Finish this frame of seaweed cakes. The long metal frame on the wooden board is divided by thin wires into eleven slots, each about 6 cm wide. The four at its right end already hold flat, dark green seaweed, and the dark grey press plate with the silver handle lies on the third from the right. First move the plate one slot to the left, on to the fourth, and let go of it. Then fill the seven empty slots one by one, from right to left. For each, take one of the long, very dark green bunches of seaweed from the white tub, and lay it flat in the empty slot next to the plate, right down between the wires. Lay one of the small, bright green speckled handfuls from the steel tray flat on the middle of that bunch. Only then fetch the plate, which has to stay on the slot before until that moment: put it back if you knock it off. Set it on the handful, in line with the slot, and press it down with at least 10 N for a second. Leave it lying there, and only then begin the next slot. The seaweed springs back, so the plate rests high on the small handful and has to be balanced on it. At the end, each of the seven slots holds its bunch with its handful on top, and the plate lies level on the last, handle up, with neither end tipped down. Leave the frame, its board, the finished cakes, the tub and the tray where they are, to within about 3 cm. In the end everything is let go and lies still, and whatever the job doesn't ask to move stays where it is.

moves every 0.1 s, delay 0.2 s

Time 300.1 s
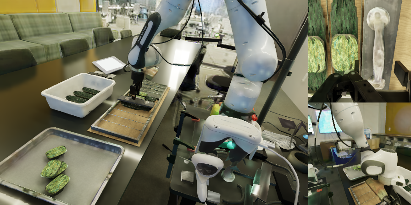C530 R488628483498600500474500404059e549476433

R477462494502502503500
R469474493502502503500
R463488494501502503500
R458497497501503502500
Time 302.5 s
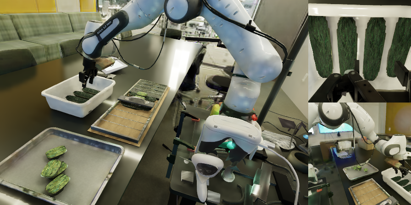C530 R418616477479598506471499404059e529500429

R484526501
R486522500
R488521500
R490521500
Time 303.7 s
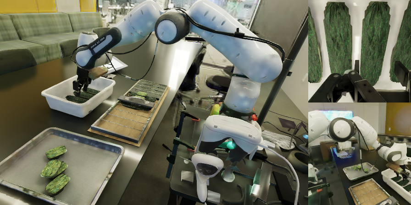C530 R410628477479598506471500404059e523517430

R499511499
R499511499
R499510499
R499507499
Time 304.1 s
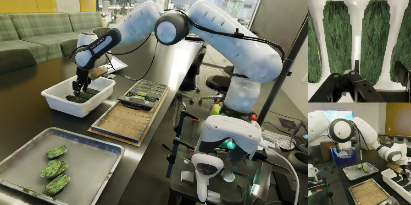C530 R409628477479598506470500404059e523518430

R499504500
R499500500
hold
R500498500
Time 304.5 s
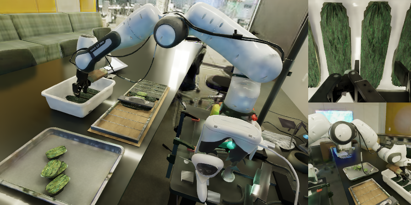C530 R409631477480598507469500405059e522520430

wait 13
R501506499
R501512499
R501520499
R500526500500499501500
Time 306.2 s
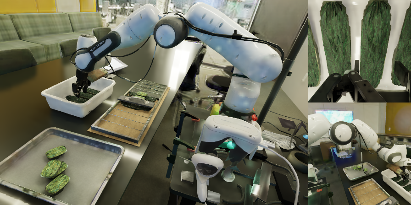C530 R409631477480598507469500405059e522521430

R498527501
R495520503
R492516504502499503500
R491514504502499503500
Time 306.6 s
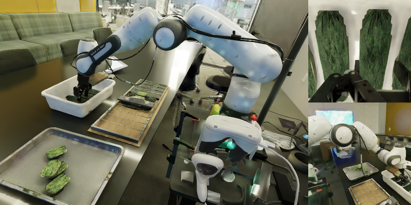C530 R411637476481598505469499405059e522523431

R491513504502499503500
R491514504502499503500
R490514504502499503500
R490514504502499503500
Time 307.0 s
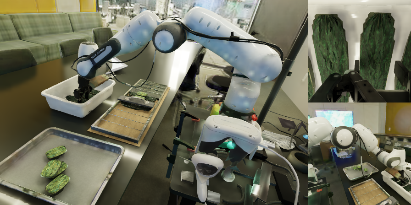C530 R411640476482598505469499405059e522525431

R490513504501499503500
R491510505501499503500
R491507505501499503500
R491505504502499503500
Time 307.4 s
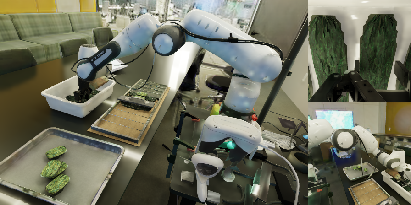C530 R411643476482598505470500405059e522528431

R492504503502499503500
R492504503502499503500
R492504503501499503500
R493504502
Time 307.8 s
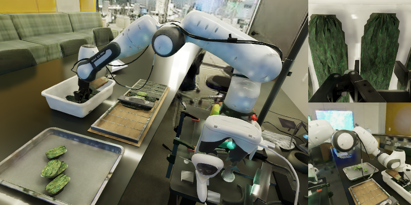C530 R411644476481598506469500405059e522529431

R495503502
R497502501
hold
hold
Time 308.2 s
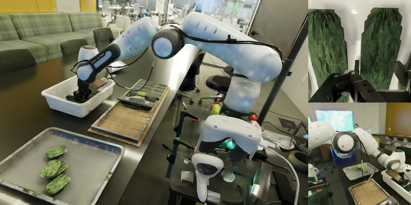C530 R409645476479598506470500405059e522531431

hold
hold
hold
hold
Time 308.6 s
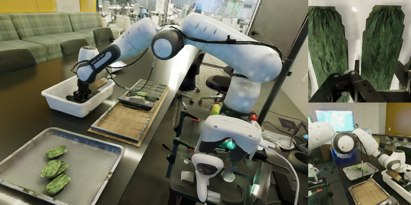C530 R409645477479597507470500405059e522532432

hold
R501499499500500500460
R501499499500500500460
R501499499500501500460
R501499499500501500460
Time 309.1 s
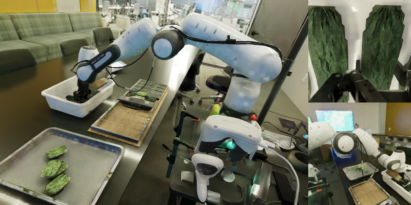C530 R409645477478597507471500404051e522532432

R501498499500501500460
R501498499500501500460
R502491499
R502484499
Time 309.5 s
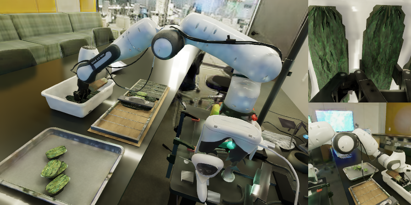C530 R409645477478597507471500404045e522532432

R503469498
R505457497
R507443497
R510435496
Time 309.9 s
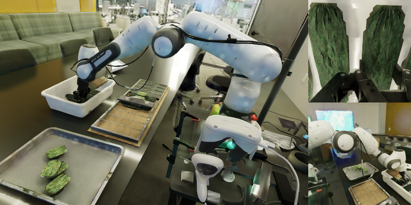C530 R408641477477597507470500405045e522529431

R514431496
R517430495499500496490
R528438494499500496490
R537446493500499496490
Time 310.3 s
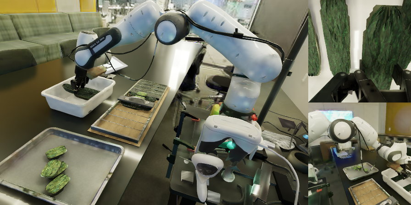C530 R406626477475597507470499405045e523518431

R549465492500499496490
R557479491500499496490
R560491491501499497490
R561496490
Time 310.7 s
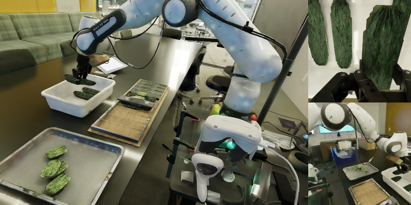C530 R413609476476597506470498405045e528501429

R560498490
R559496490
R558494490
R557493491
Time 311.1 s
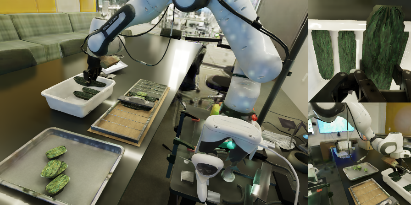C530 R428610474478597506470499404045e534489427

R556493492
R555493493500498500490
R554493493
R552492493
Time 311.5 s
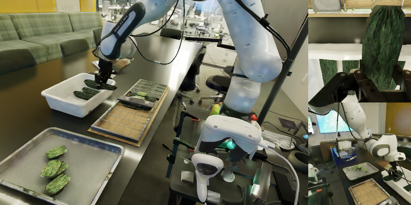C530 R443612471479598506471500404045e541481425

R551492491
R549493491
R548496491
R546499492
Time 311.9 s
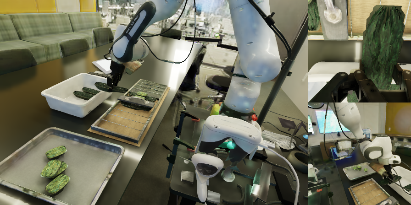C530 R458613469480598506471500404045e547474425

R543505493
R541510494500498502490
R534513495
R527514497
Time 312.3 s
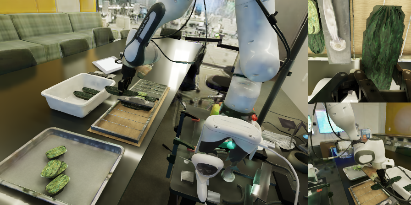C530 R473616466480598506472500404045e553470425

R519512499
R509506501
R504506502
R501507503
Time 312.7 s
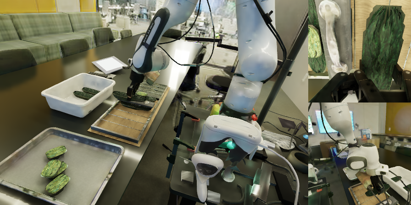C530 R483622464480598505473500404045e554470428

R500508503
R500508504
R499508504
R498507504
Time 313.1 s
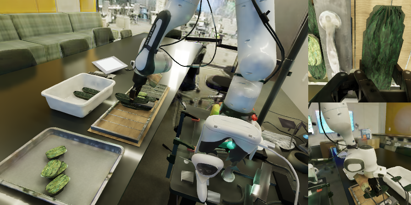C530 R486624464480598505473500404045e554470429

R497507504
R497507504
R495505505
R494502505
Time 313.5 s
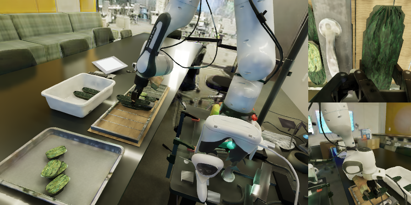C530 R488626463480598505473500404045e554471431

R492500505
R491499505
R491499505
R491499505
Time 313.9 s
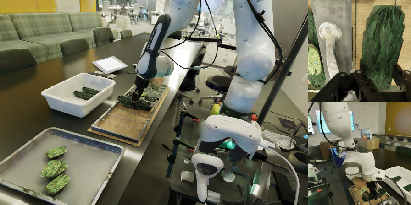C530 R489628463480598505473500404045e554472432

R492500505
R493500504
R494501503
R496501502
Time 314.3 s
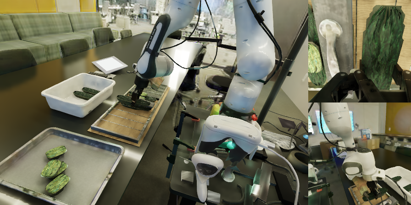C530 R488627464479598506473500404045e554472432

R498501500
hold
hold
hold
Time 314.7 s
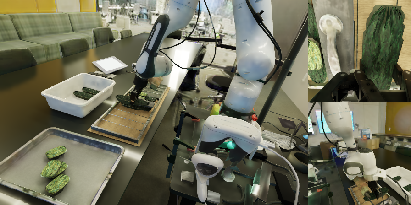C530 R487627465478597506473500404045e553473433

hold
R501510500
R501518500
R500523500
R499520501
R498518502501500501490
R498515502
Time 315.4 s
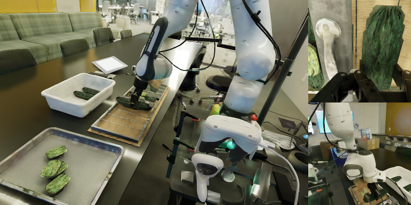C530 R488631464479598505473499404045e551475434

R498513502
R498512502
R498511502
R498511501
